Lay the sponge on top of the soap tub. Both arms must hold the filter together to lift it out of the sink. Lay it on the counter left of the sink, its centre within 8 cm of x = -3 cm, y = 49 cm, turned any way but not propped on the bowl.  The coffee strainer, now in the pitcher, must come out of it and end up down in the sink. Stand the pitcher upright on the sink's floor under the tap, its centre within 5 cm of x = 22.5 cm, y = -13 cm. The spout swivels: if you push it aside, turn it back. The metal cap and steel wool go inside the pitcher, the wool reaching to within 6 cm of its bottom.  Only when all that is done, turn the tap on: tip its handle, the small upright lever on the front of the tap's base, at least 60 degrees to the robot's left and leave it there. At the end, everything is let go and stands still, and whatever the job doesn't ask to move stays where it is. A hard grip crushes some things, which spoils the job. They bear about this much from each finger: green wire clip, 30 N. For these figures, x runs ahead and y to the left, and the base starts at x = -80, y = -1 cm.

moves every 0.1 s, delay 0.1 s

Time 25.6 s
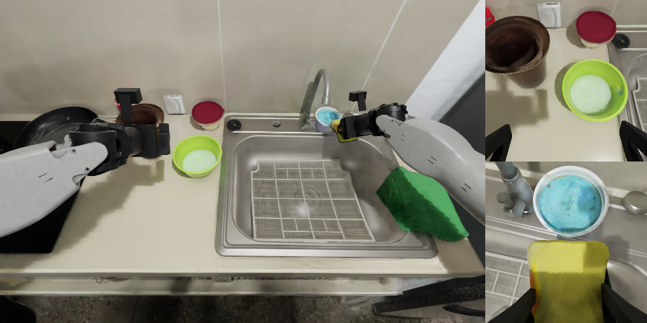C555 R585649395487579560598499522048e637604265 L442611348502569573600499498089e359576238 E500554

R493490541
R491492527
R491497525e488487523
R492503527e486485525
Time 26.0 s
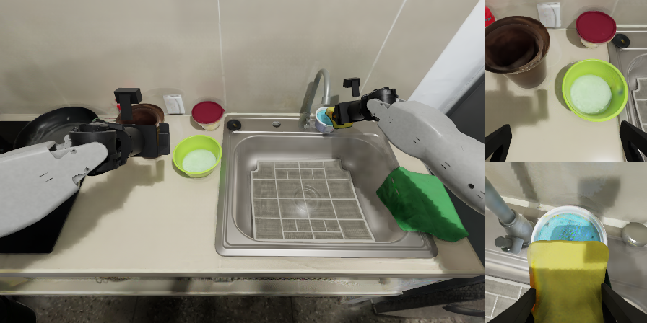C555 R581649407486578561597500523048e630601274 L442611348502569573600499498089e359576238 E500554

R500502532
R499492528
R494495520
R496503514e492490513
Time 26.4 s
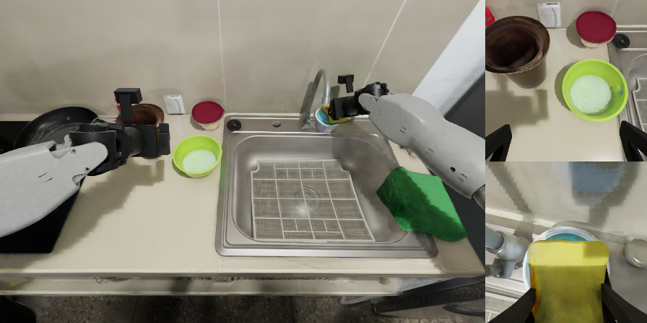C555 R581650417487578561598500521048e625598281 L442611348502569573600499498089e359576238 E500554

R498508510e494490511
R500503508
R502498508
R500498507
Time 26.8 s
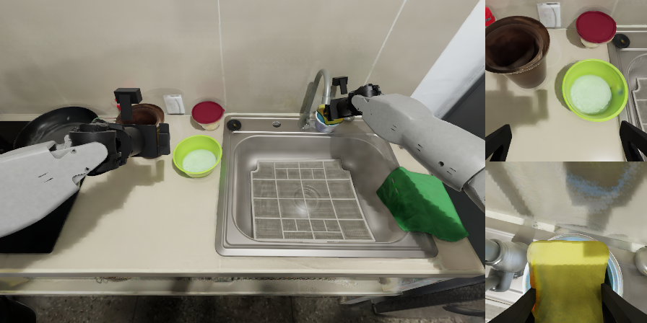C555 R581654419487579560598499521048e623597285 L442611348502569573600499498089e359576238 E500554

R499503504
R499505503e499493504
R499505502e500492504
R502498503
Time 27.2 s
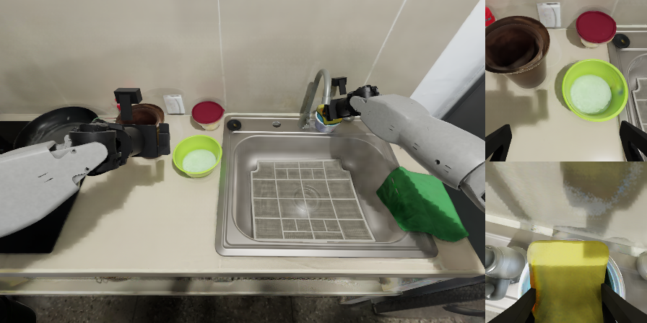C555 R580658420487578561598499522048e622596286 L442611348502569573600499498089e359576238 E500554

R503496502
R502497501
R501497500
R501497500
R501498500
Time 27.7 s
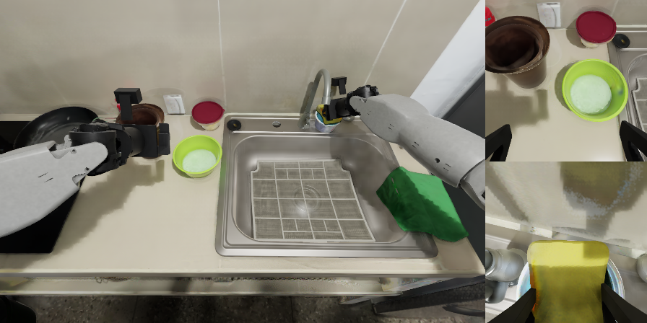C555 R580657420487578561598499522048e622595286 L442611348502569573600499498089e359576238 E500554

R501498500
R500498500
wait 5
R500499500500500500528 L506502499499502501500
R500498500500500500528 L513506498498504501500
R500498500500500500524 L524511497495509501500
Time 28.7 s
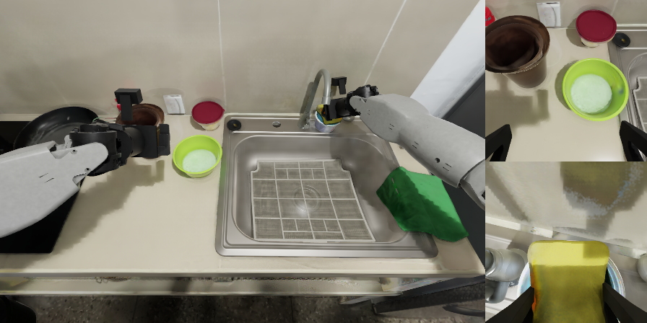C555 R580657420487578561598499522070e622595286 L443612348502570572600500497089e360577239 E500554

R500499500500500500505 L533515497493512501500
L524508500496507500500
R501492494e510490498 L524508500497507500493
R503484489e518487494 L529512498495511502493e509507518
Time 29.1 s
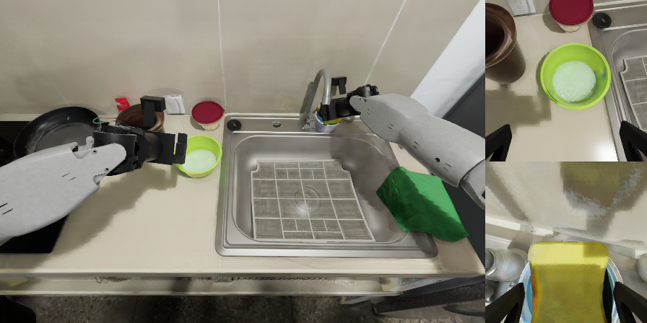C555 R579657419487579560598500521074e623594286 L454617346511575566599501483086e363582244 E500554

R506481492 L523511499495509502500e507502517
R510475489 L523504501497508501500
R508473481 L524503502497508501500
R507471475 L526509500495509501500
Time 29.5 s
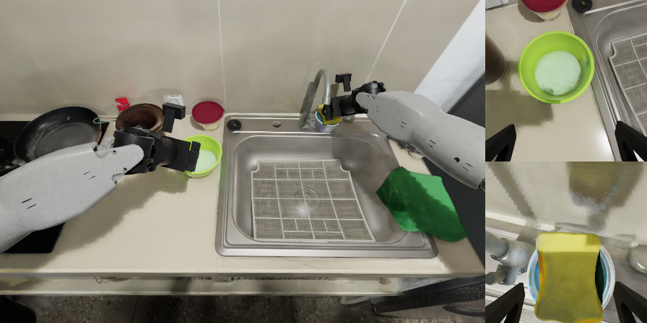C555 R580647414486578561598500522074e630591283 L462622345515579559596503471082e366584249 E500554

R507485484 L519507499497506500500e505495515
R509495478498501501500e520488487 L519506499497506500494e504491516
R509498469497502502500e524488481 L519503502497507501494
R509492463497501502500 L522503504497508501500
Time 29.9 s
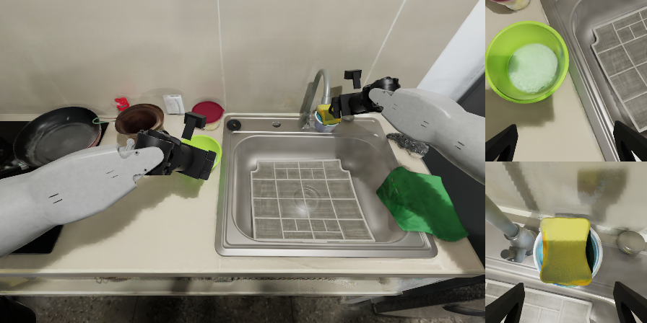C555 R581644404485580559598503521074e638587277 L470628343520583551592502461076e369586255 E500554

R512491479 L518503501498506500500
R511501478499502502500 L521508498497506500500e507491519
R509509470497503503500 L522513497495506501500e509488523
R505515460496502504500 L526510501495507502500e513490528
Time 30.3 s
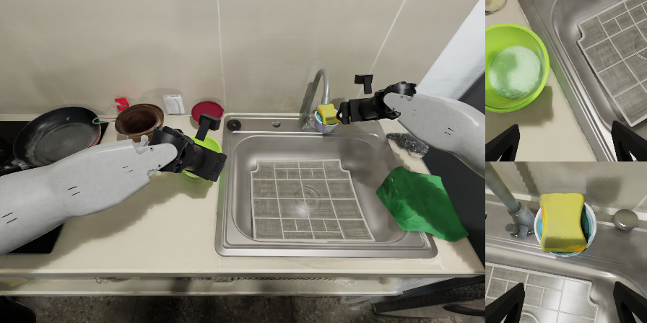C555 R585640395484580558598507518074e645585269 L477633341523587544588501453076e373586261 E500554

R508513472497502502500e515492483 L520501505498505501500
R510510474497502502500e515490483 L524503501498503499495
R511503473497503502500 L523514496496500499495e512496519
R509502467498503503500 L525521493494499499500e514495522
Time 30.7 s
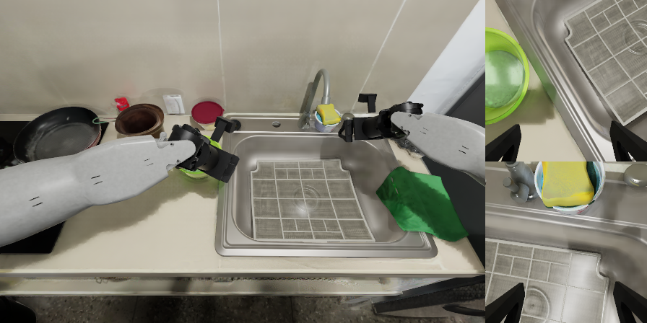C555 R587646383482582554598511515074e651583261 L486637341525589539586499449071e377585269 E500554

R509506476498503502500 L517510499497499499500
R510512472497502502500 L518504503499497498500
R509512468496503503500 L517513499498493498500e511497515
R508512461496503504500 L520522493495492497500e514498517
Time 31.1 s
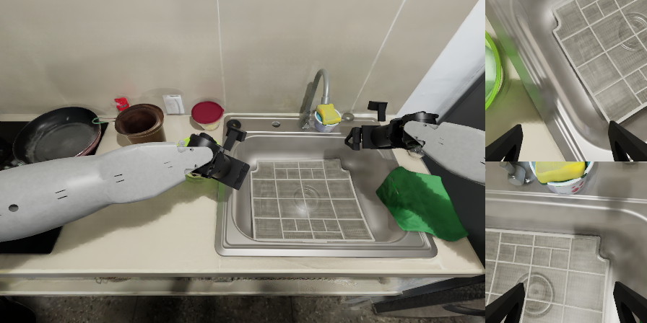C555 R589648372480583552598516511074e656581254 L492643340524590537589495455071e381585274 E500554

R510509474497502501500 L512513496497496499500
R510509474497502501500 L514506501499495498500
R508509469497503503500 L514513498498492498500
R506511461496503504500 L516521494496490497500e514507511
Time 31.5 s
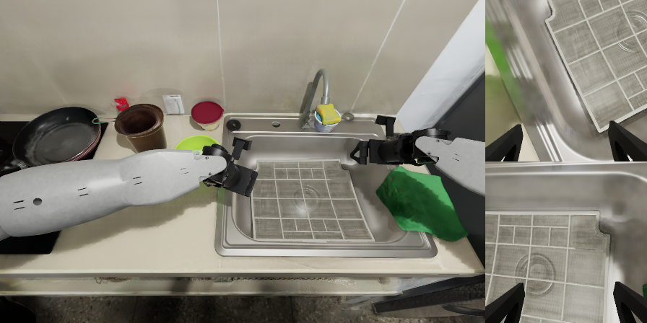C555 R592651361479584550598520507074e661578246 L497649339522591536593491464071e385586278 E500554

R510509472497502502500 L513516493496494498500e510501510
R510509474497502502500 L514513494497495498500
R509509470497503503500 L515511500498492498500
R507511462496503504500 L516519496496491498500
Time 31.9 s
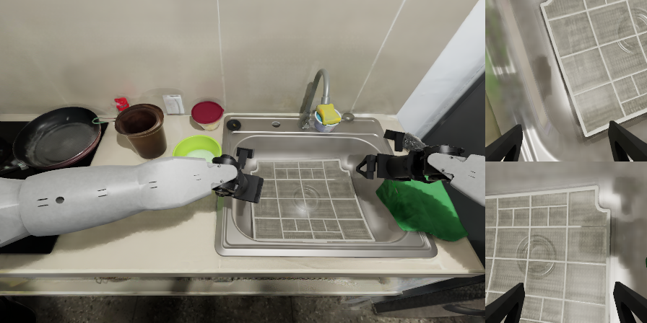C555 R595654350477585547597525503074e664575238 L501656337521592534596487475071e390589281 E500554

R508509472497502502500 L514517492496495498500
R509512474496502501500 L514517492497495498500
R508515471495502502500 L514518494497492498500
R506518466495502504500 L515520496496491498500
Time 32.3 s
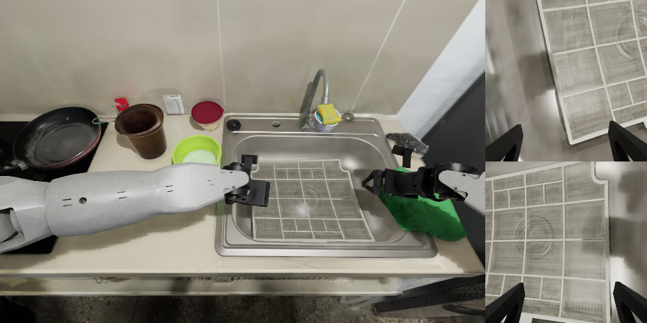C555 R597658339475586544596528499074e667571231 L506665333520593531598484486071e395592283 E500554

R506514474496502502500 L512510498498494498500
R507519483495501501500 L513509497498495498500
R504523490495500501500 L511512496497494499500
R501524491494499501500 L511512497497494499500
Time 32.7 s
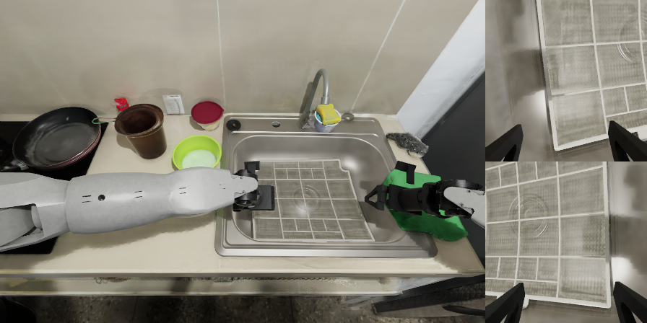C555 R600665332473588539595531495074e668570228 L510670332519594529598481496071e399594286 E500554

R500523489494499501500 L510510497498496499500
R499517491496499501500 L510506498499497498500
R500513496497500500500e497509500 L507506498499497499500
R500511498e497510500 L504506497498497499500
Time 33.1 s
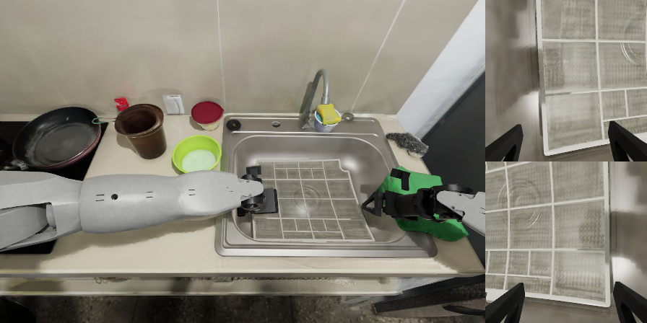C555 R600672329472590533595532494074e667573229 L513674331519594528598480501071e402595287 E500554

R499513496497499500500 L505504498
R499515493497499500500 L504504498499498500500
R500511497498499500500 L504504498
R500508499 L505503498499498499500
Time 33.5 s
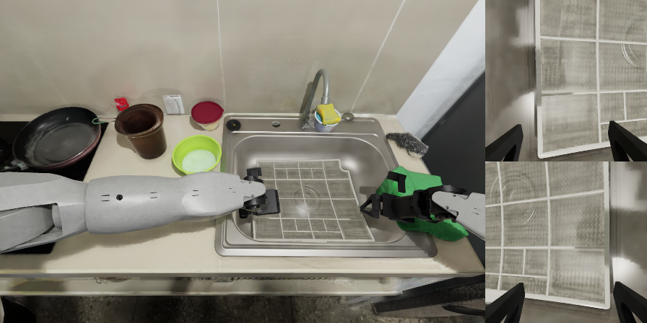C555 R600676328471591531595532494074e666576230 L514676331518594528598480504071e403596287 E500554

R500507499498499500500 L504502498
R499506498 L502502499
R499503499 L502501498
hold
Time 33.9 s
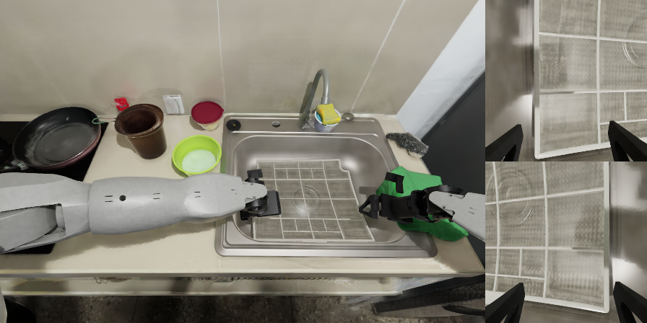C555 R600677329471591529595532494074e665577231 L515677330518594527598480505071e404597287 E500554

hold
hold
R500510498499500500500 L501509499498499500500
R500519497497500500500 L500519500497499500500
R500531495495499501500 L499530500496500500500e506527483
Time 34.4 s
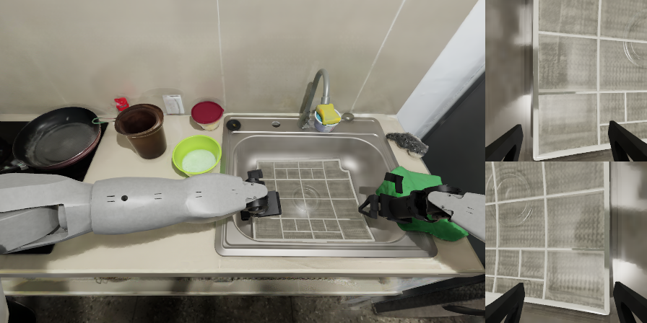C555 R600680329471592528595532494074e665579232 L515680331518595526598479507071e405599286 E500554

R499534495494499501500 L499532499496501499500e506532480
R499525497496500500500 L498530495496500500500e505528481
R498519498497499500500 L498528493495500500500
R498518499 L500521495496501500500
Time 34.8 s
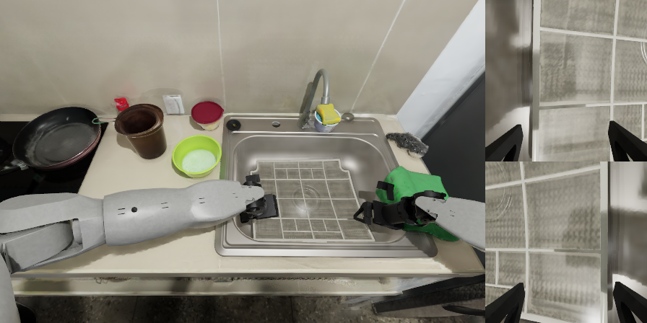C555 R599691327470593522594533493074e662584235 L514691330518596521598480508071e407607282 E500554

R501517500498499500500 L502514500
R500515498 L501511503499500500500e506511493
R498512498498499500500 L500510500e505512491
R499509499 L500512496498501500500
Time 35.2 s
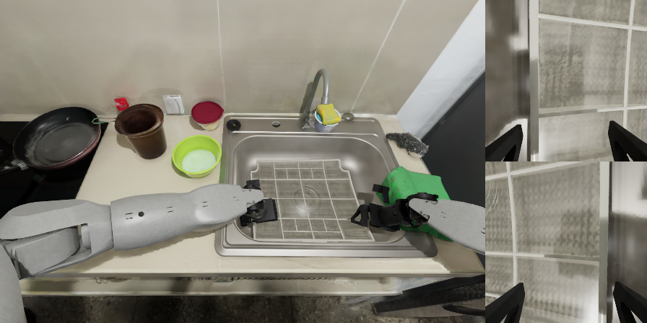C555 R600697328470593519594532493074e660588237 L515695332520596520597478508071e409610280 E500554

R500508499498500500500 L500510495
R500507498 L500507499498500500500
R498505499499500501495 L502503500499500499500
R495502498500500502495 L504501500500500498500
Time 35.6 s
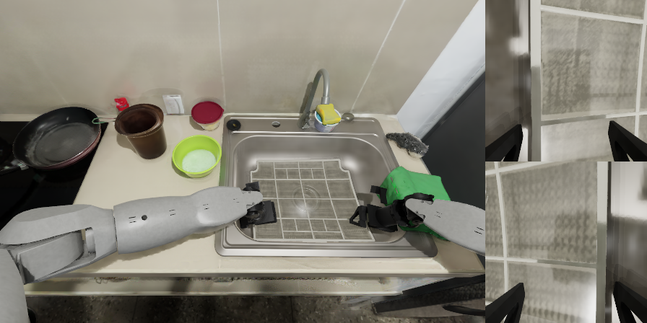C555 R600700328469593518594532493072e659589237 L514699331520596517597479508071e410613278 E500554

R495501498500500503490 L505500499500500498495e501505494
R496501498500500503493 L504500499500500498495e501506494
R498501499 L502501498500500498494
R498500499 L502500499
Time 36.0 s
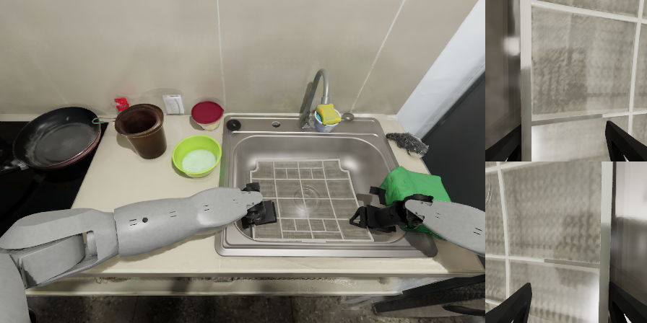C555 R600700328467593518593535492062e659590237 L516699330522596517597476508064e410614277 E500554

R497499499
R497500499
R497500499
R498499499
R498499499
R498498500
R498498500
R498499500
R499499500
hold
R499498500
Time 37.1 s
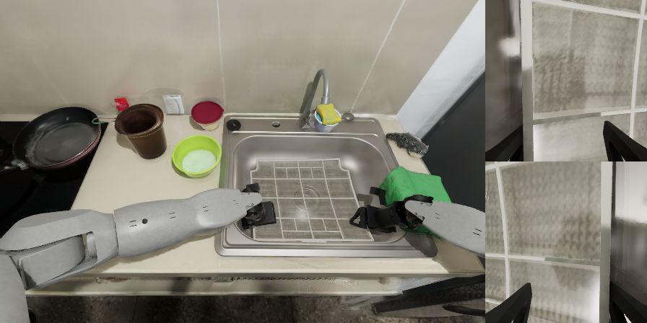C555 R599700327467593518593535492062e659589237 L515700330522596517597476509062e410614277 E500554

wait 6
R504496500500501500495 L500495500
R507493499501501500495 L499491500
R507486499502501500490 L499482500502499499500
R505480500502501501490 L500476500503499499500
R504472502503502501490 L500470501504499498495
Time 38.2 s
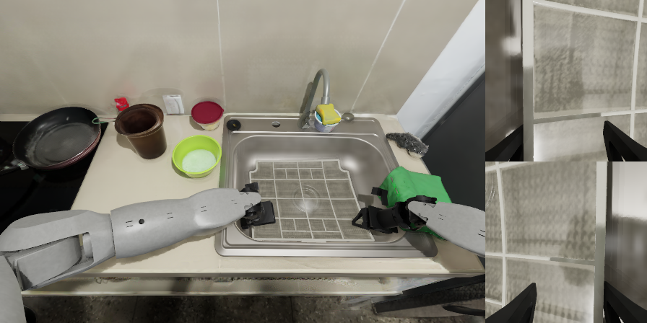C555 R600697326466592519593536492049e661587235 L515696329522596519597476509062e407613276 E500554

R505468502504503501500 L501467502505499498495
R503466501506503503500 L498465501506497495490
R502465502507504506500 L497464500506497492490
R502467501507505509495 L496465498507496489490
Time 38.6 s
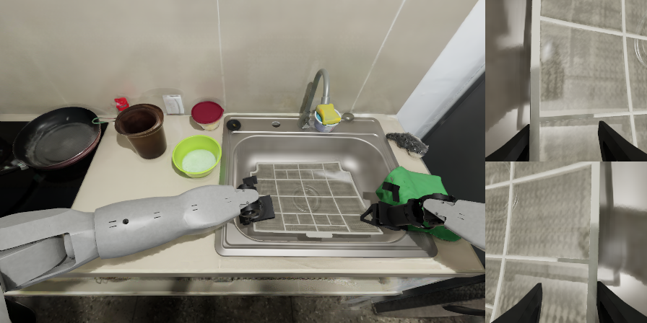C555 R601684327463589528591541490044e665579230 L514683331527592527595469510049e401610274 E500554

R502469499507506510495 L495468498508494488490
R504474497506507512490 L496474495507494486490
R505477497505507514490 L497478494506494485490
R504479498504507514490 L498478495505494485490
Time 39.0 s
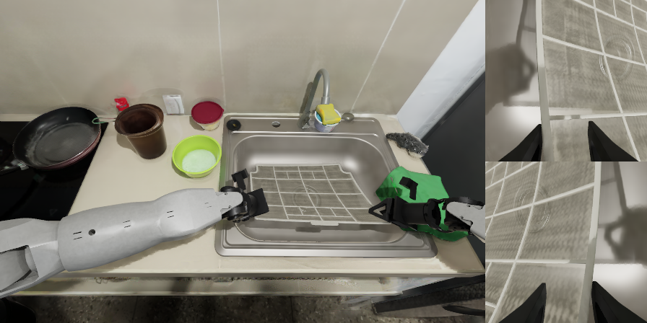C555 R602673327451578540581558486033e668571224 L512672331541582539586451515033e392608267 E500554

R503480497504506513492 L498478495505494485492
R502479498503506514490 L499479496504495485493e486505473
R502480498502506514492 L500481495503495485495e489508472
R503481498502505512493 L501483493502495486500
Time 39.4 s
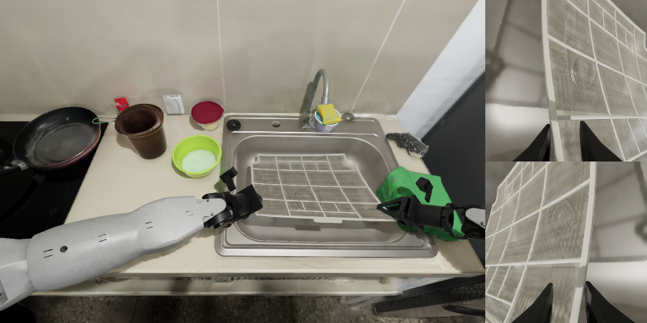C555 R603665327441564549565574482024e670566220 L511662333553569550571432518022e386608259 E500554

R502482498502504510495 L501484492501496488500
R503485498501503507491 L500486493500497492495
R504488498501503504492 L499486497501497495495e498507484
R503494498500501501490 L500490499501499498491e501507488
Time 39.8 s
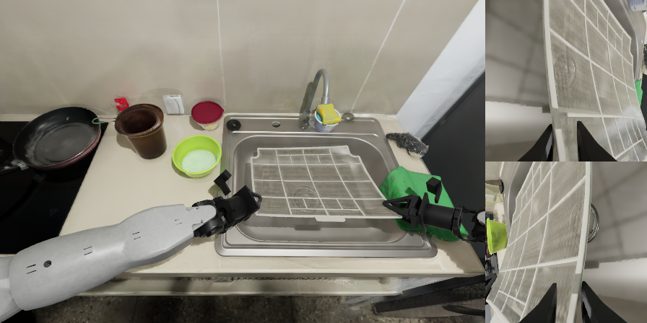C555 R602658327435554554553583481019e670563218 L510657331558561554561424520016e383610252 E500554

R504500497500500498491 L502498496500500499492
R504503497499499497491 L502503494499501500493
R504502499500499498495 L502500497500501500495
R504502499500499498495 L502499498500501500495
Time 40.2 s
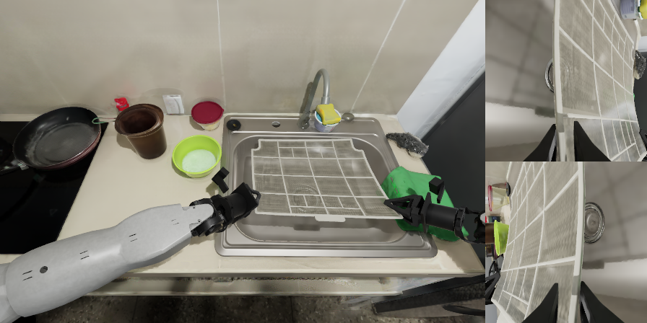C555 R602658327435553554552583481017e671563217 L510656331559560555560423520014e383611250 E500554

R504502499500499497495 L501499498500501501505
R503501499500500498505 L501499498
R502501499 L501499498
L501499498
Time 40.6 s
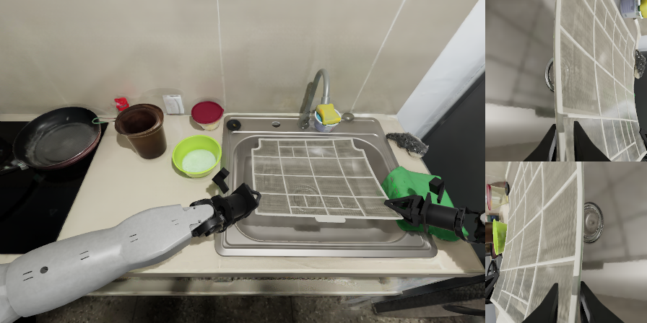C555 R602658327435554554553583481017e671563217 L510656331559560555560423520014e383611250 E500554

L501499498
L501498499
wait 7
R495496493500499500500 L494497490500499499500
R488493486 L488494480
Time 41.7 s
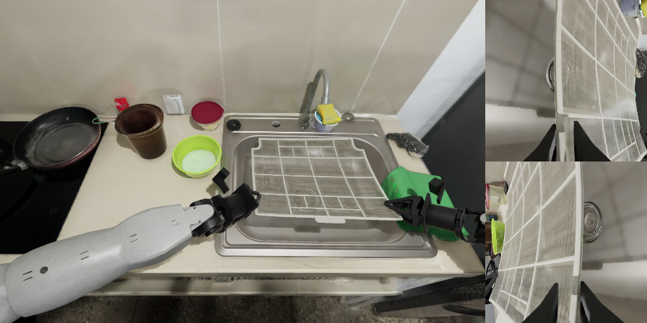C555 R602658326435554554554582482017e671562217 L510656330558560555561423520014e382610248 E500554

R481490478500498500500 L482492472500498499500
R477489474500498500500 L479492469e480490468
R478489476500498500500 L477493471500498499500e481490466
R477489477500497500500 L476496469
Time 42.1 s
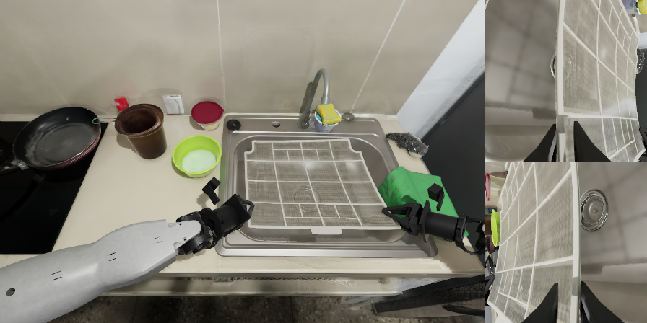C555 R595655317436555553556581483017e671557214 L503652320558559556560422520014e375606241 E500554

R475490477499497501500 L474496469499497499500
R475490478 L474495473
R473490480500498501500 L472495476500497500500
R470491482500497501500 L469495478501497500500e479471471
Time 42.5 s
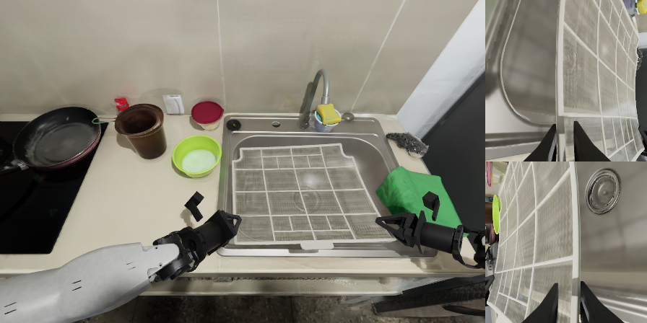C555 R586652309435556551557581484017e672555212 L494650309557559557558422522014e367598230 E500554

R471492484 L469496479500497500500e481471472
R468493485500497501500 L467499478
R465494485500497501500 L464500479499497500500
R465494488500498502500 L466498484500497501500
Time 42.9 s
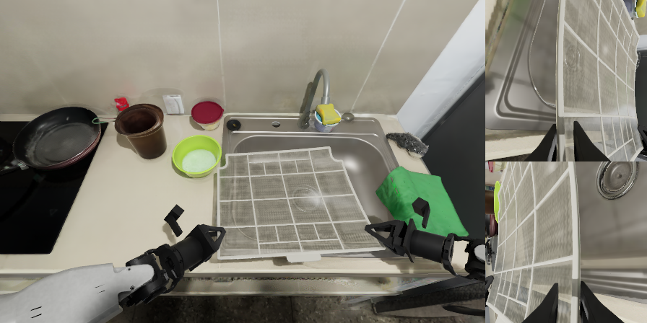C555 R575650304434557550558580486017e672556213 L483649301557558558557421523013e360586221 E500554

R463495490500497502500 L465498486500497501500
R462497491500497502500 L462500488500497501500
R464497493500497502500 L463501490500497501500
R463498493499497502500 L463500491500497501500
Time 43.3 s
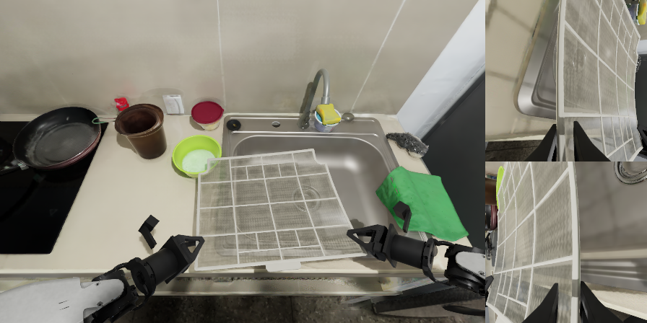C555 R563649301433556548559580488017e671562216 L470648295556558560556421524013e354570216 E500554

R461498494499497502500 L460500492500497502500
R463498496500498502500 L462501494501497502500
R462497496500498502500 L462501495501497502500
R461498496500497502500 L460501494500497502500
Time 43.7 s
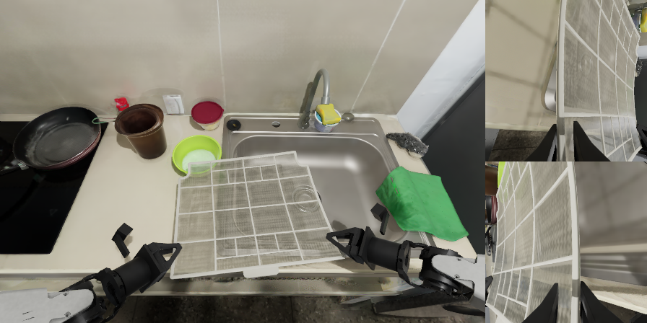C555 R550650299432557547559580488017e668572220 L458648292554558561556421525013e352554213 E500554

R462497496500497502500e489532509 L462501494500497502500
R460496496500497503500e487535508 L462500494501497501500
R458498492499497503500 L459501494501497502500
R461501491498498502500 L460503493500498503500
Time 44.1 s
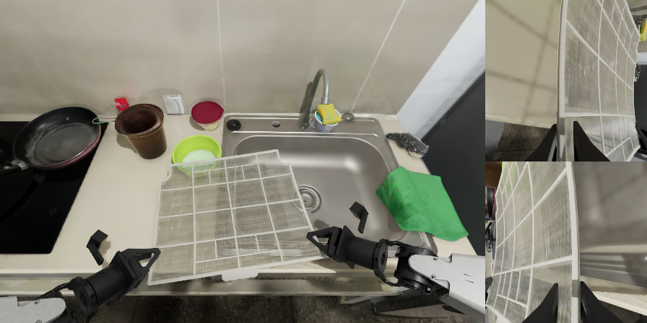C555 R537650299431557545559580490017e664583225 L445649288553557563554420527013e351542211 E500554

R461498493499497502500 L460501495500498502500
R459496495500497503500 L458500495500497502500
R462495497500497503500 L461500496501497502500
R461496495500497503500e478535509 L462499495501497502500
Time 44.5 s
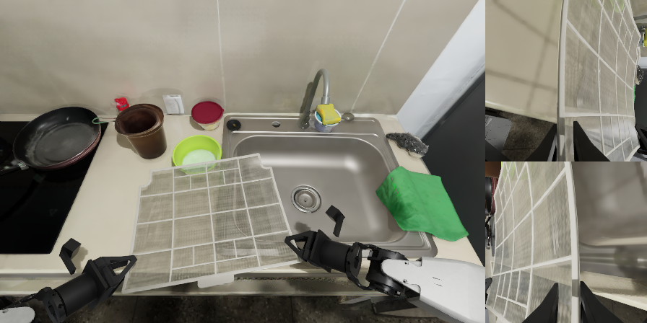C555 R523651297430557544559580491017e657596229 L432649285551558563554421529013e352532209 E500554

R459496496500497502500e475537508 L459500495501497502500
R461498494499497502500 L460501495501498503500
R460498492499496503500 L461501494500498503500e504484487
R459496494500497503500 L459499494501497502500e504486485
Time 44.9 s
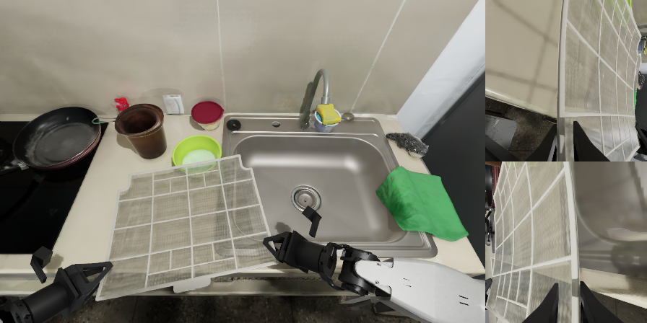C555 R510652296429557542560580492017e649608233 L419650281550558564553421531013e353525207 E500554

R462495497500497502500 L460497499502498502500
R460493498500497503500 L460495501502498503500
R459494498500497503500e468528509 L460496498502498503500
R461495495500496502500e469527507 L462498495502498502500e503492486
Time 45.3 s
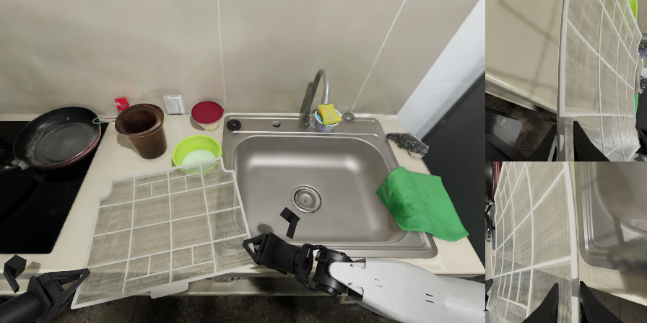C555 R497652296428557541560580494017e639618238 L406650279548558566552421532013e354521203 E500554

R459496492499496503500 L461499494501498502500e503495483
R459496494500497503500 L458497498502498503500
R462495496500497502500 L461496501503498503500
R461495496500497502500 L461497498502498503500
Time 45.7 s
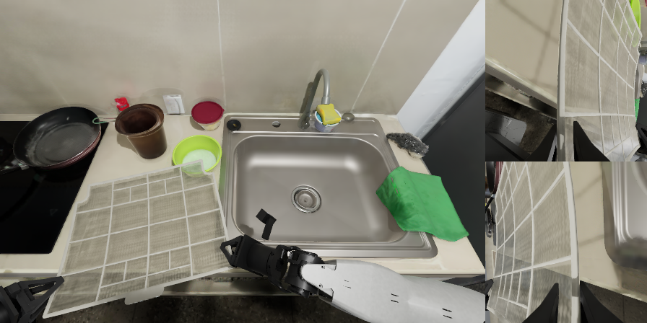C555 R484653294428557538560580494017e627627241 L393651275547558567551421533013e355519198 E500554

R459495495500496502500 L460498495501498502500e502497486
R461496495500496502500 L461499495501498502500e502499484
R464504495500497503500e469516503 L464506498502498502500
R466513496501497502500e471515499 L464514500502499503500
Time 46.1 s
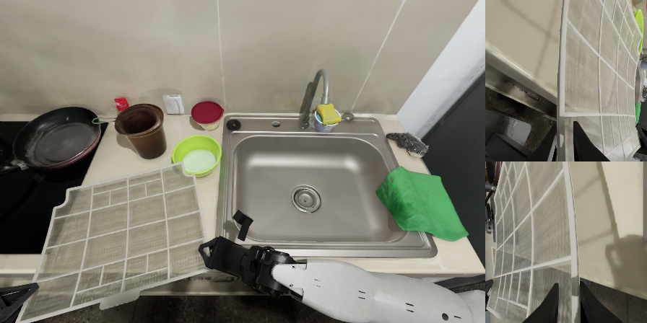C555 R471653294426556537559580496017e615634245 L381652271545558568550420535013e356520196 E500554

R472517494500497502500 L473518499
R480521491499497501500 L480522499
R487522492 L485523499
R490521493 L489522500
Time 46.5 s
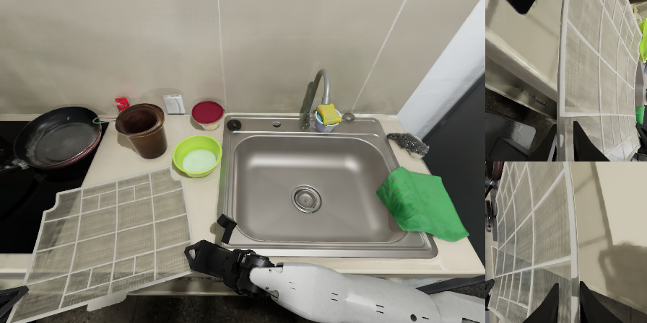C555 R463662293426556537559581497017e608637244 L374660271545558568550421535013e354525197 E500554

R491515493 L490515501
R493511494 L491511501
R494509495 L492510501
R494509495 L492509501
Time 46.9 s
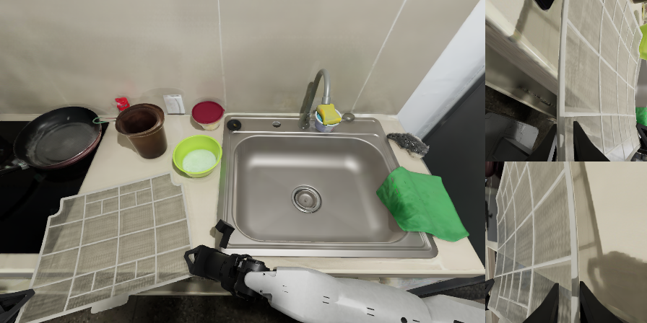C555 R462668293426556537559580497017e607639242 L373666270545558568550421535013e353531199 E500554

R495506495e496503494 L494506502
R496505495e496503493 L493504502
R495505494 L493504502
R495506495 L493506502
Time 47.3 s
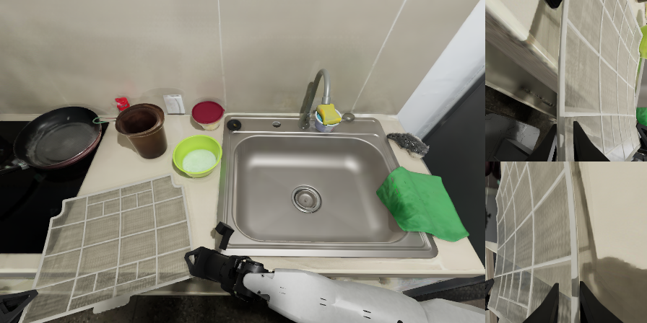C555 R462671293426556537559580497017e606639241 L372669270545558568550421535013e352534200 E500554

R496506495 L493506502
R496505494 L494505501
R496502494 L494502500
R496500494 L494500500
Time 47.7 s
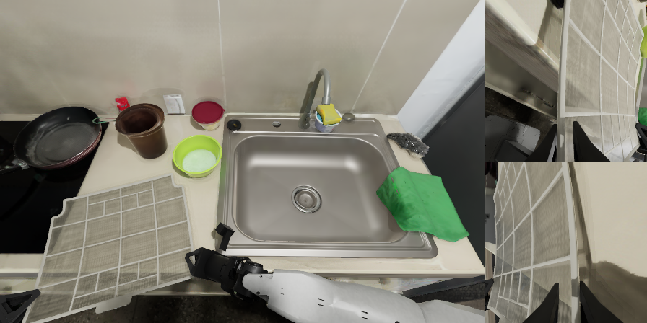C555 R462673293426556537559580497017e606640240 L372671271545558568550421534013e352536201 E500554

R496499494 L493499501
R496499494 L493499501
R496499495 L493499501
R497499496 L495499501
